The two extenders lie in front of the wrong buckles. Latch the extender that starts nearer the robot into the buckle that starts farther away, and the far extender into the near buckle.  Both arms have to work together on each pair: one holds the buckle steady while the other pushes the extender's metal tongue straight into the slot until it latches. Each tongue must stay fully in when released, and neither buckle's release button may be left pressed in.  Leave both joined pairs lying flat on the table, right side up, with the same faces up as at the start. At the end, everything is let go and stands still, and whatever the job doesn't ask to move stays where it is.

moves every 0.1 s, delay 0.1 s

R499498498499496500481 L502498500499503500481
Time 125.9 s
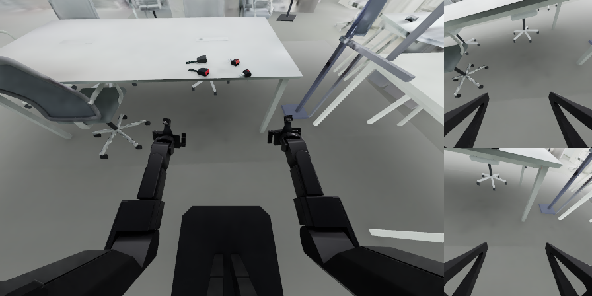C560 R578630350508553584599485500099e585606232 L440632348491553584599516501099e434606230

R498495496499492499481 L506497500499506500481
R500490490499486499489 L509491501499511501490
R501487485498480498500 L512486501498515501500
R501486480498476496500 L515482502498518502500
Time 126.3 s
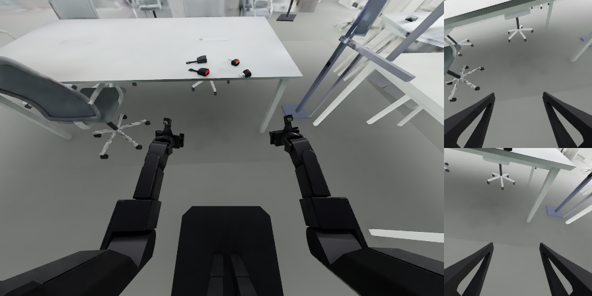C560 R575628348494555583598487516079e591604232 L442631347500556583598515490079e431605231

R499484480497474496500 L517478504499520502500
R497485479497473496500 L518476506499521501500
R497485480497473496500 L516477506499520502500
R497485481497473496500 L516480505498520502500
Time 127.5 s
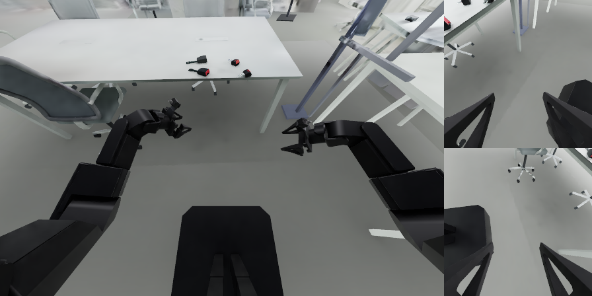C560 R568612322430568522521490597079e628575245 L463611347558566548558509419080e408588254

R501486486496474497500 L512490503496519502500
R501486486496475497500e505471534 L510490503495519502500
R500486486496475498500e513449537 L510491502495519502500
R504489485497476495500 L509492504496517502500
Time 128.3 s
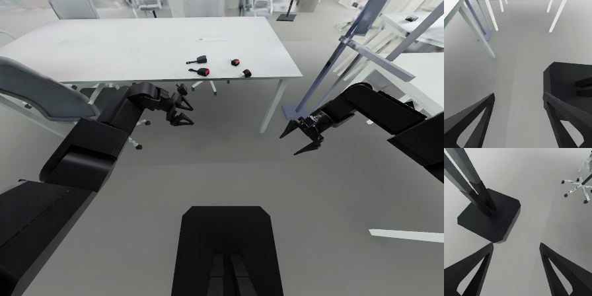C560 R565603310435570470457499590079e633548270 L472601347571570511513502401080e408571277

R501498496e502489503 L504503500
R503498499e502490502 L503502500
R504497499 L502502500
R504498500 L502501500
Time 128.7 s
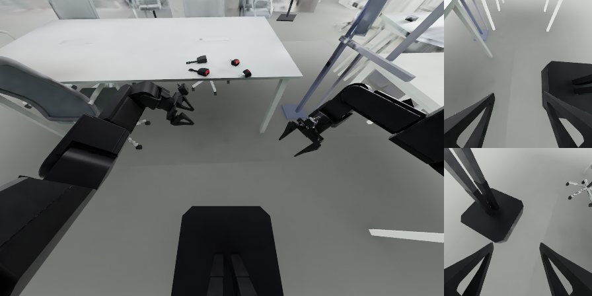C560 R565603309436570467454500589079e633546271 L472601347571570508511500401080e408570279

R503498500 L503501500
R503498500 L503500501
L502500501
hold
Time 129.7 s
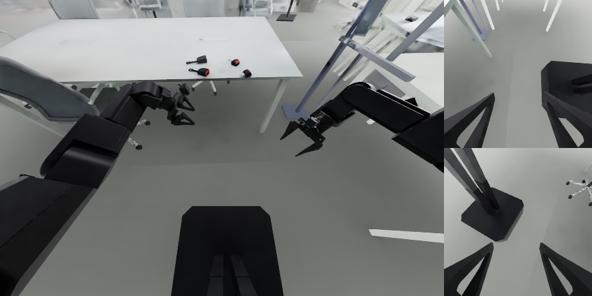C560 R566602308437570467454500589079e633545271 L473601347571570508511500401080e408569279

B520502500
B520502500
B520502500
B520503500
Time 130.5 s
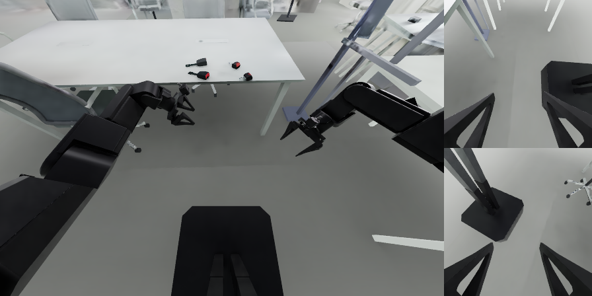C560 R566602308437570467454500589079e633545271 L473601347571570508511500401080e409569279

B521502500
B521502500
B521502500
B520503500
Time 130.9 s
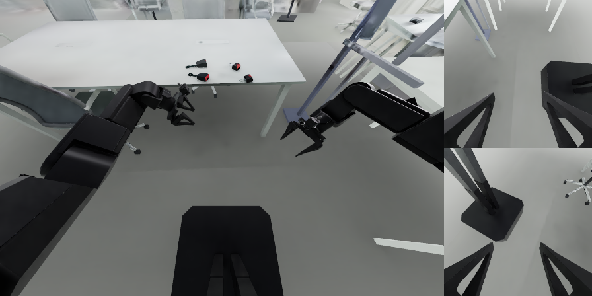C560 R566602308437570467454500589079e633545271 L473601347571570508511500401080e408569279

B520503500
B520503500
B520502500
B520502500
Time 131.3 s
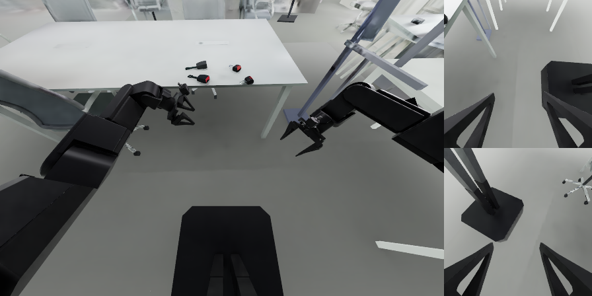C560 R566602308437570467454500589079e633545271 L473601347571570508511500401080e409569279

B520502500
B520502500
B520503500
B520503500
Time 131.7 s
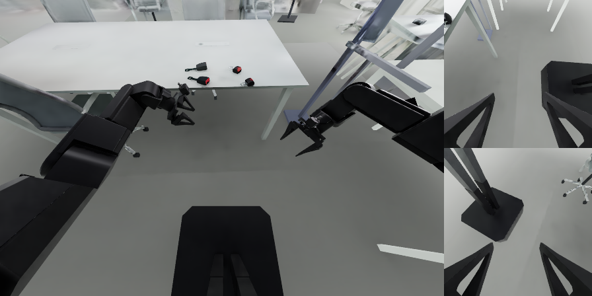C560 R566602308437570467454500589079e633545271 L473601347571570508511500401080e408569279

B521503500
B521503500
B521502500
B521502500
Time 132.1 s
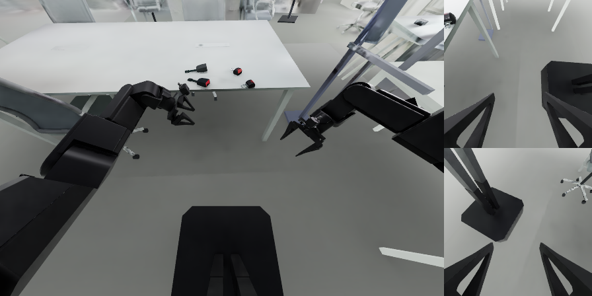C560 R566602308437570467454500589079e633545271 L473601347571570508511500401080e409569279

B520502500
B520502500
B520503500
B520503500
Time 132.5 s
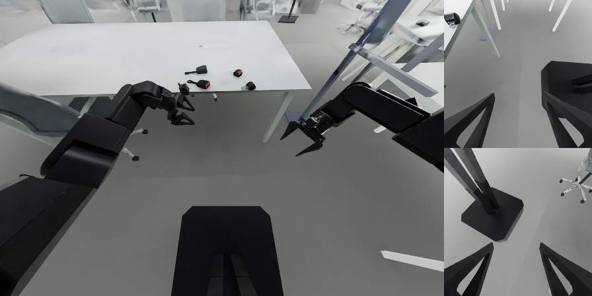C560 R566602308437570467454500589079e633545271 L473601347571570508511500401080e408569279

B520503500
B520503500
B520502500
B520502500
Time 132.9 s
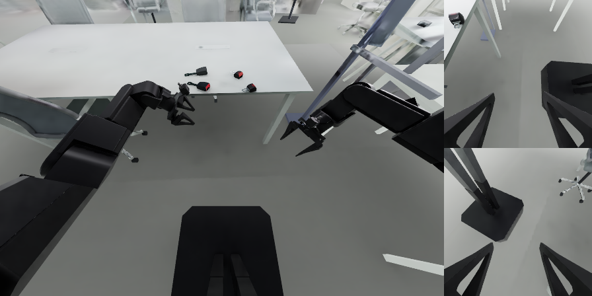C560 R566602308437570467454500589079e633545271 L473601347571570508511500401080e409569279

B520502500
B520502500
B520503500
B521503500
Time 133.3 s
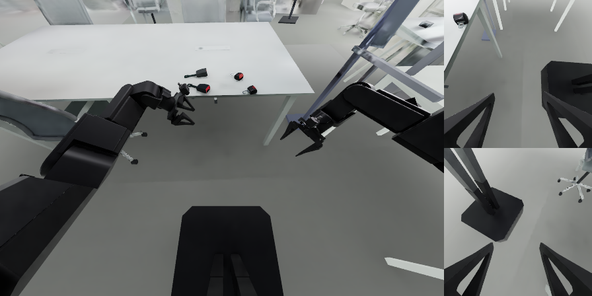C560 R566602308437570467454500589079e633545271 L473601347571570508511500401080e408569279

B521503500
B521503500
B520502500
B520502500
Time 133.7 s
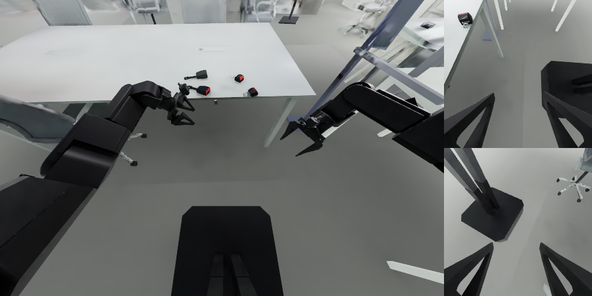C560 R566602308437570467454500589079e633545271 L473601347571570508511500401080e409569279

B520502500
B520502500
B520503500
B520503500
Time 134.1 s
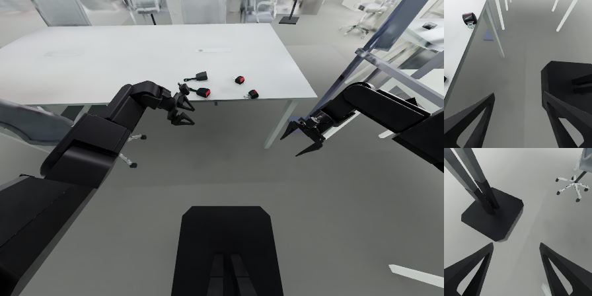C560 R566602308437570467454500589079e633545271 L473601347571570508511500401080e408569279

B520503500
B520503500
B521502500
B521502500
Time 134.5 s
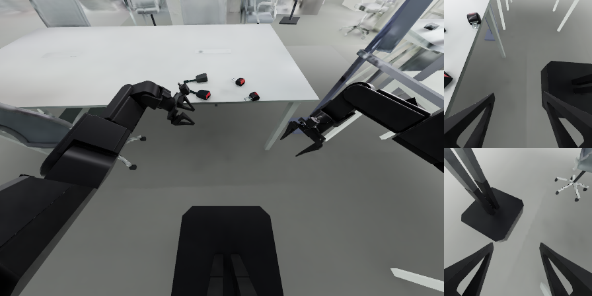C560 R566602308437570467454500589079e633545271 L473601347571570508511500401080e409569279

B521502500
B521502500
B520503500
B520503500
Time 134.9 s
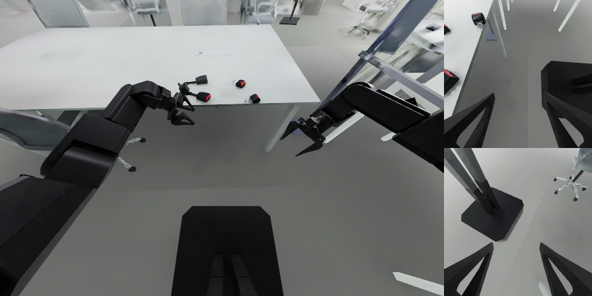C560 R566602308437570467454500589079e633545271 L473601347571570508511500401080e408569279

B520503500
B520503500
B520502500
B520502500
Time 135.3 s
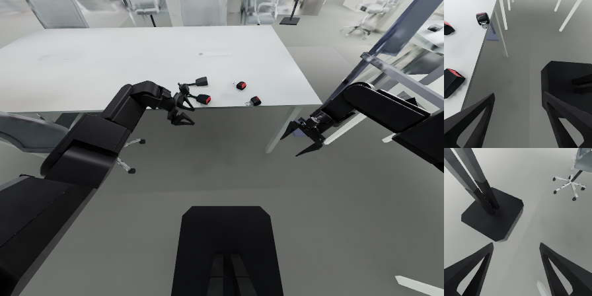C560 R566602308437570467454500589079e633545271 L473601347571570508511500401080e409569279

B520502500
B520502500
B520503500
B521503500
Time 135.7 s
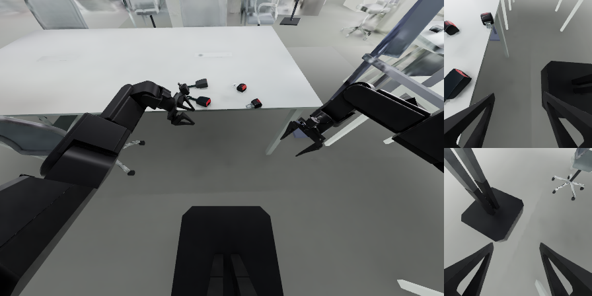C560 R566602308437570467454500589079e633545271 L473601347571570508511500401080e408569279

B521503500
B521503500
B521502500
B520502500
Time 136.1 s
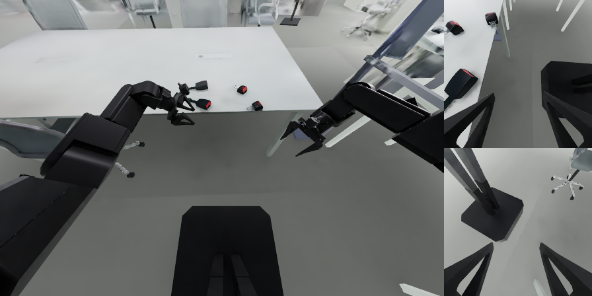C560 R566602308437570467454500589079e633545271 L473601347571570508511500401080e409569279

B520502500
B520502500
B520503500
B520503500
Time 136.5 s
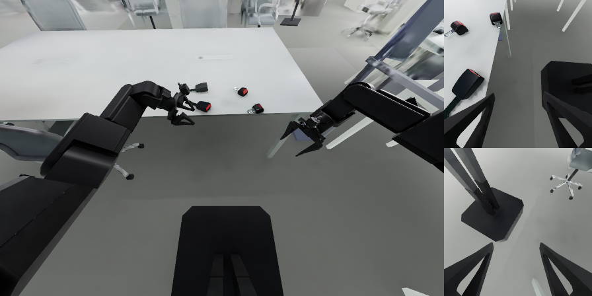C560 R566602308437570467454500589079e633545271 L473601347571570508511500401080e408569279

B520503500
B520503500
B520502500
B520502500
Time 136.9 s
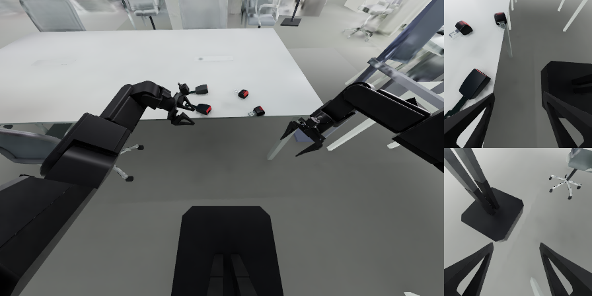C560 R566602308437570467454500589079e633545271 L473601347571570508511500401080e409569279

B520502500
B521502500
B521503500
B521503500
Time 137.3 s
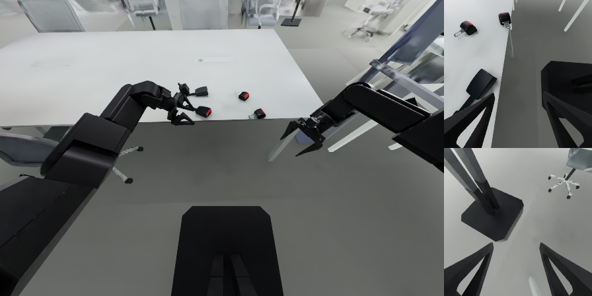C560 R566602308437570467454500589079e633545271 L473601347571570508511500401080e408569279

B521503500
B520503500
B520502499
B520502500
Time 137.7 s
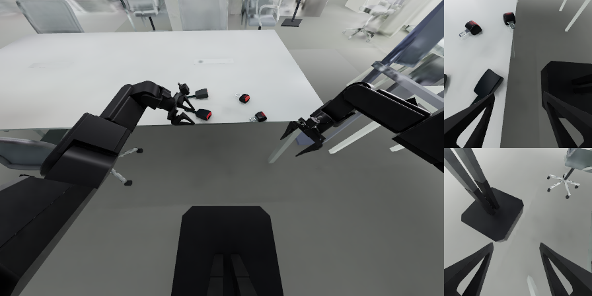C560 R566602308437570467454500589079e633545271 L473601347571570508511500401080e409569279

B520502500
B520502500
B520503500
B520503500
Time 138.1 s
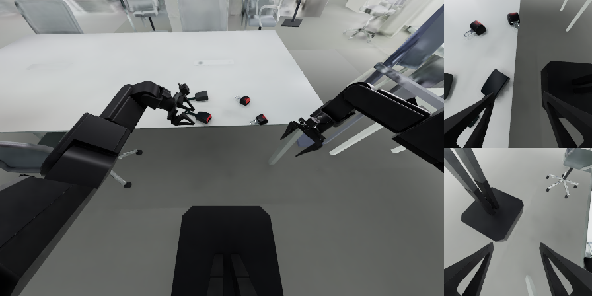C560 R566602308437570467454500589079e633545271 L473601347571570508511500401080e408569279

B520503500
B520503500
B520502500
B521502500
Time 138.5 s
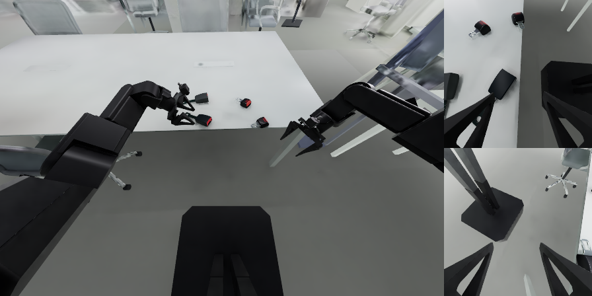C560 R566602308437570467454500589079e633545271 L473601347571570508511500401080e409569279

B521502500
B521502500
B520503500
B520503500
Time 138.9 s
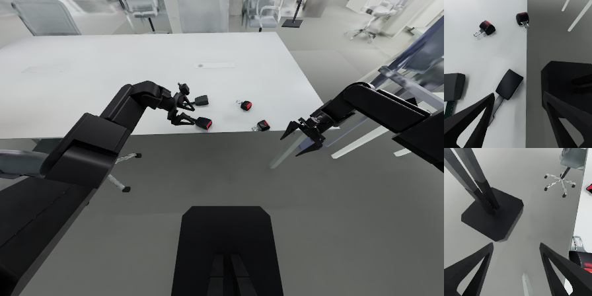C560 R566602308437570467454500589079e633545271 L473601347571570508511500401080e408569279

B520503500
B520503500
B520502500
B520502500
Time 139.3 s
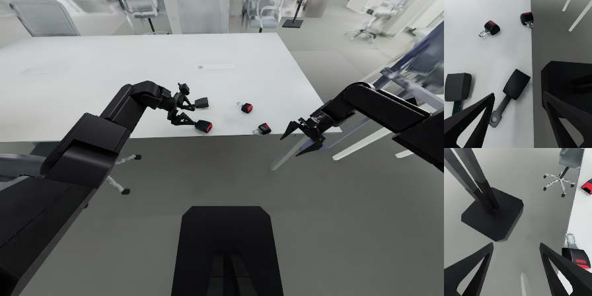C560 R566602308437570467454500589079e633545271 L473601347571570508511500401080e409569279

B520502500
B520502500
B521503500
B521503500
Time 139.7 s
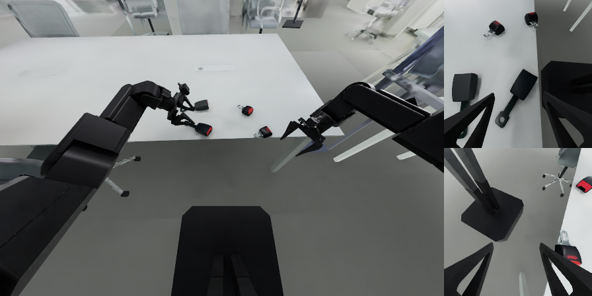C560 R566602308437570467454500589079e633545271 L473601347571570508511500401080e408569279

B521503500
B521503500
B520502500
B520502500
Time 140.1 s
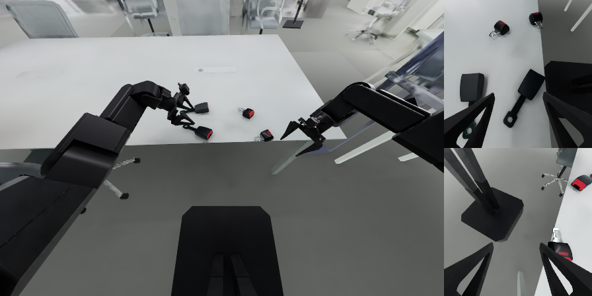C560 R566602308437570467454500589079e633545271 L473601347571570508511500401080e409569279

B520502500
B520503500
B520503500
B520503500
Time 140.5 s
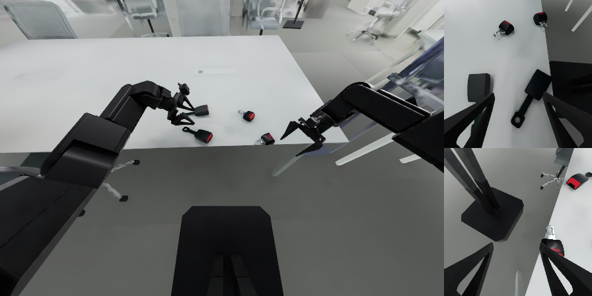C560 R566602308437570467454500589079e633545271 L473601347571570508511500401080e409569279

B520503500
B520502500
B521502500
B521502500
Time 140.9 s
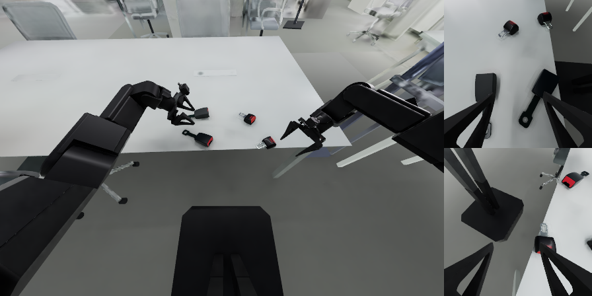C560 R566602308437570467454500589079e633545271 L473601347571570508511500401080e409569279

B521502500
B521503500
B520503500
B520503500
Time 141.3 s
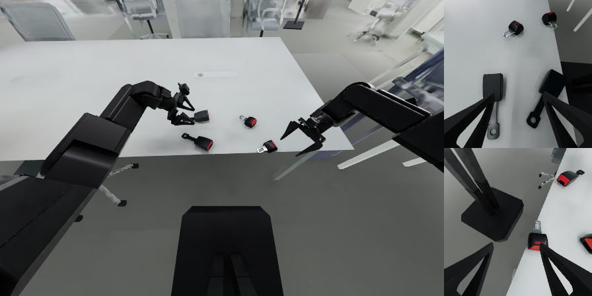C560 R566602308437570467454500589079e633545271 L473601347571570508511500401080e409569279

B520503500
B520502500
B520502500
B520502500
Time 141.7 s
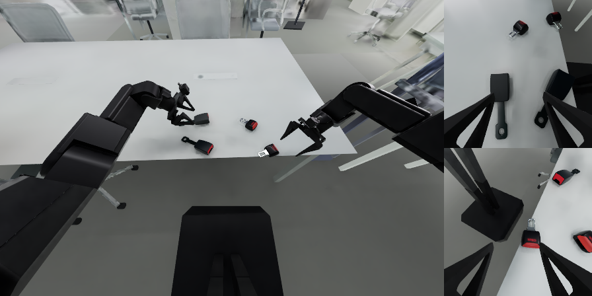C560 R566602308437570467454500589079e633545271 L473601347571570508511500401080e409569279

B520502500
B520503500
B520503500
B515502500
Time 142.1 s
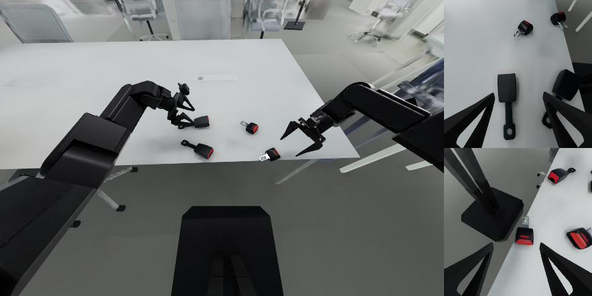C560 R566602308437570467454500589079e633545271 L473601347571570508511500401080e409569279

B511502500
B506501500
hold
hold
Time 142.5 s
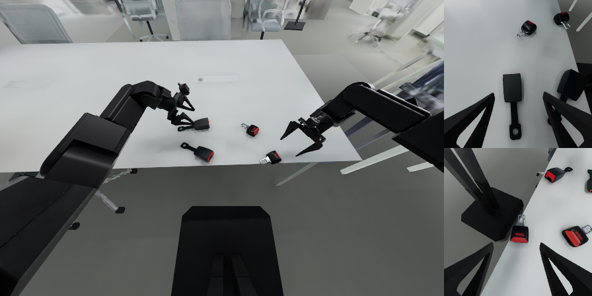C560 R566602308437570467454500589079e633545271 L473601347571570508511500401080e409570279

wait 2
R496507499500501499500 L503507502500499499500
R492514499500503499500 L507513505501498499500
R487522497499505501500 L512522508500496498500
R486529493498505501500e496504503 L514527507499496498500
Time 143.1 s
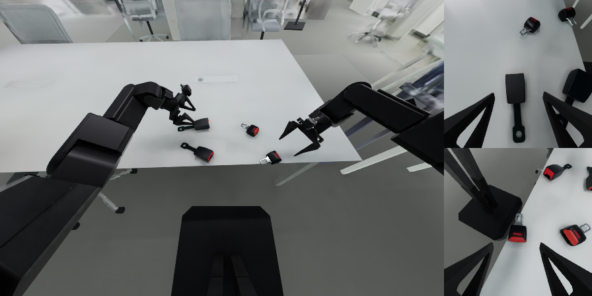C560 R564604309438572471456498590079e633546271 L474604350569571510512503401080e411571280

R488527493497504501500e497499505 L512530503497496497500e511509500
R497523492497501498500 L508526500497497498500e504503500
R497516499 L500524497497499502500
R498515497 L500519498
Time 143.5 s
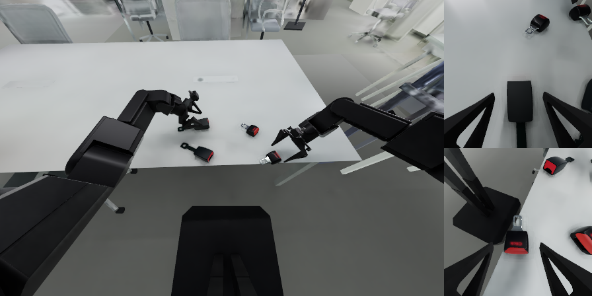C560 R560613308435571473460498592079e632547272 L479612353571569513515502401080e416574281

R497516495e497498506 L501517498
R496516493e497497506 L505513498
R501511494497500498500 L504510498
R499504503 L502511497e497497501
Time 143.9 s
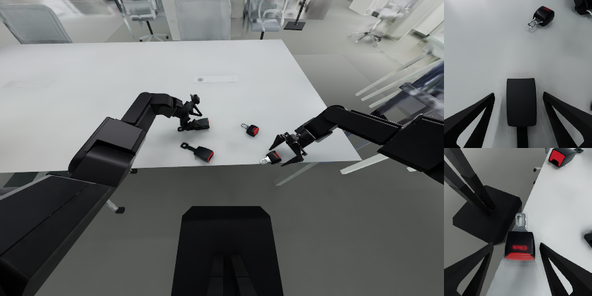C560 R559618306436571471460500591079e631548273 L480616353571570513516501401080e417575282

R498506502 L502513497e496496501
R497508500 L499514497
R498509498e497498505 L494508501
R499508498e498497504 L495503501
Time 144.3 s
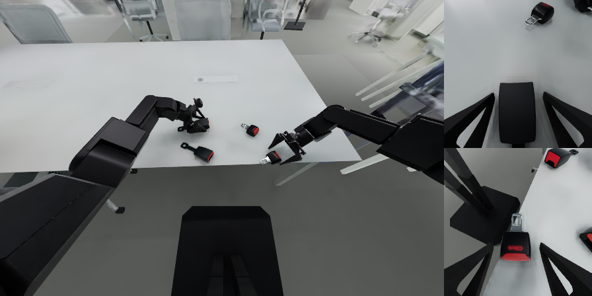C560 R558619307435571473461499592079e630548274 L482620352571569511515500401080e418574282

R502505498 L496502500
R500501502 L496502500
R501501502 L496502500
R500500502 L496502500
L496502500
L496501501
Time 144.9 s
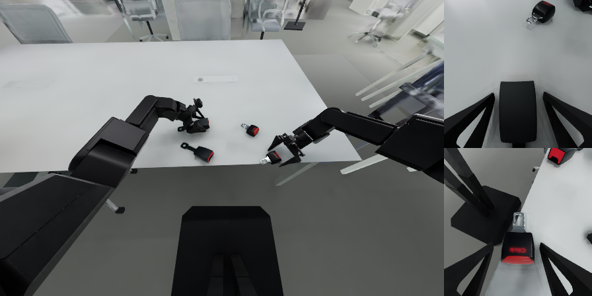C560 R558620306435571472461500592079e630547274 L482620352571569511516500401080e418574283

L498501501
hold
hold
hold
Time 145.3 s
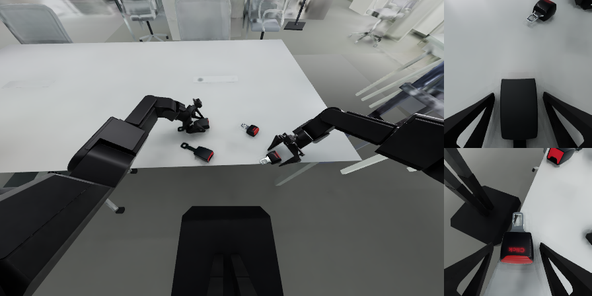C560 R558620306435571472461500592079e630547275 L481620352571570512516500401080e417574283

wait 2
R500501500500500500460 L500500500500499500460
R500501500500500500460 L500500500500499500460
R501501500500500499460 L501499499501500499460
R501500500501500500460 L501500498500500499460
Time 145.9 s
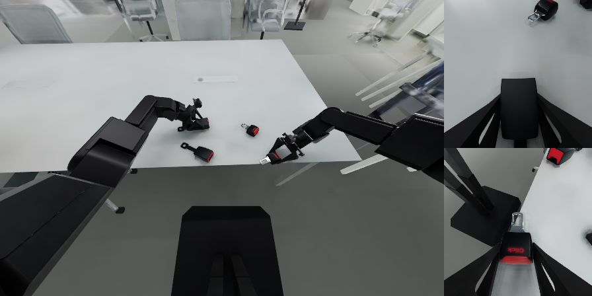C560 R558620306435571472461500592053e630547275 L481620353570570512517500401050e417574283

R500500500501500500460 L500500498500500500460
R501501499500500500460 L501499499500500500460
R501493498 L502496499501501499490
R501487499 L502494498501502499490
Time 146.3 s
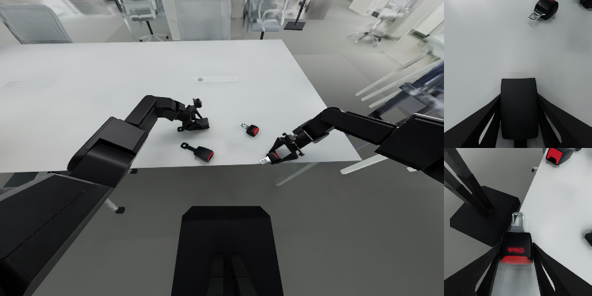C560 R558620306435571472461500592053e630547275 L481620353570570512517500401050e417574283

R497474503 L501495495500508500490
R496464505502501500490 L501494492500512500490
R486470516503504501490 L498497497500512502490
R478480523503506501490 L499496500501511501490e499473521
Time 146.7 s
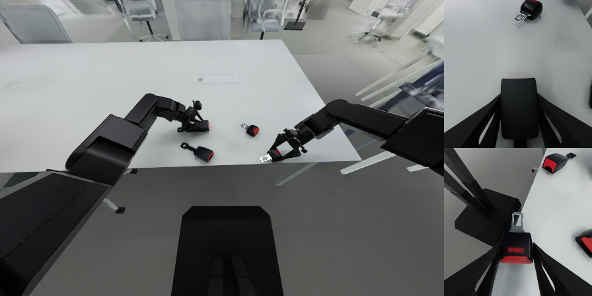C560 R556612307435571473463502593053e630544275 L481620349572570503504500400050e417571284

R480491518501505501490e491494514 L501498502500507500490e498474518
R477497519501505501490e487497518 L496503500501505504490
R477500522500507500490 L495504502
R473501525500507500490 L496505502500501501490
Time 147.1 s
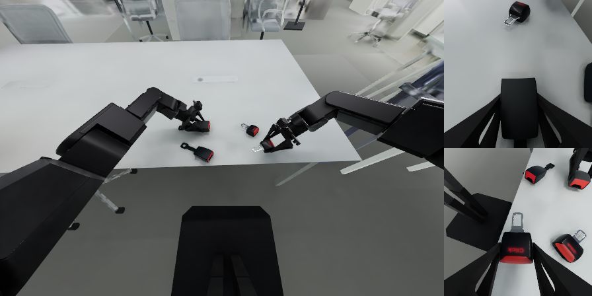C560 R548608315432571480471500596053e627542280 L482620348572569496494501400050e417565289

R470499525500508500490 L499502503e499488507
R472499526500508500490 L499501503e498487507
R474499525500507500490 L495502502500500503490
R472500526500508500490 L495501503
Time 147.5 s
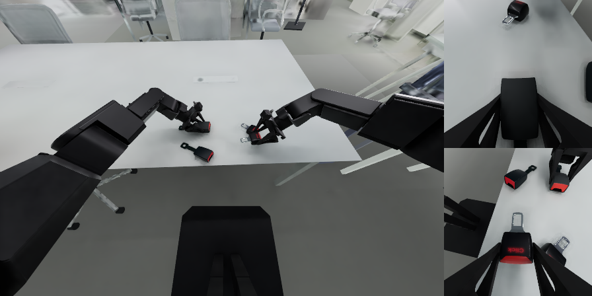C560 R536608324431571487482500598053e620544287 L482620347572569495493501400050e416562291

R471499526501508501490 L496500502
R472499525500508501490 L497500502
R473499525500508500490 L497500502e498489505
R472498527501508500490 L498500502e498488506
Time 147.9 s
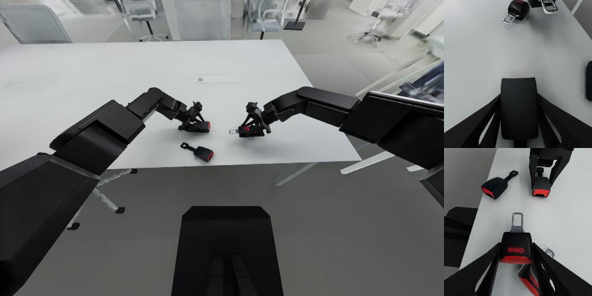C560 R525609334430571495493500600053e612546293 L482620348572569496494501400050e416562291

R472498525500508501490e477510511 L496501500
R472504523500507501490e475514510
R472508522500507503490 L502500500
R482511512499505501490 L503500500
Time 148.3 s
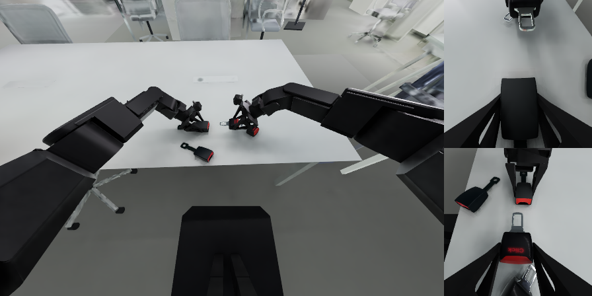C560 R515608344430571503503499600053e603548298 L481620348571570496493501400050e415559292

R490519503
R494520501 Le499492504
R496523501 Le499491505
R494518498 L497501500
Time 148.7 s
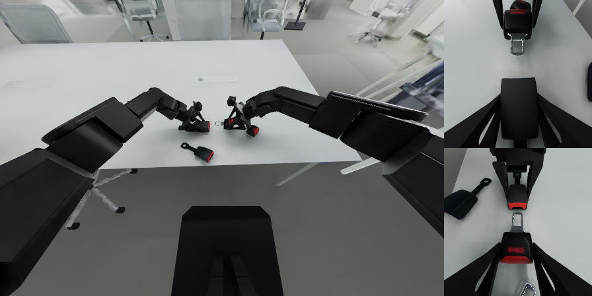C560 R510614347430571505506499600053e598552299 L482620348572569496494501400050e415558292

R493514498 L497500501
R494512499
R493512498
R493512497
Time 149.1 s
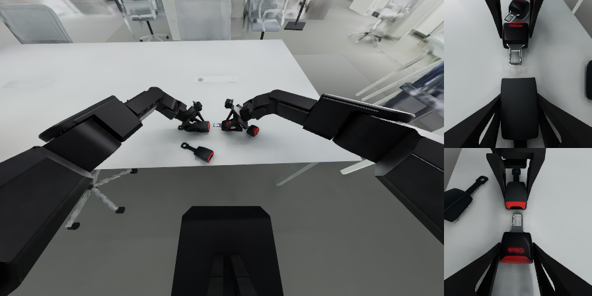C560 R508617347430571505506499600053e595553300 L481620348572569496494501400050e415557293

R494511497
R495509497 Le500493504
R494507497 Le500493504
R495506497 L499502498
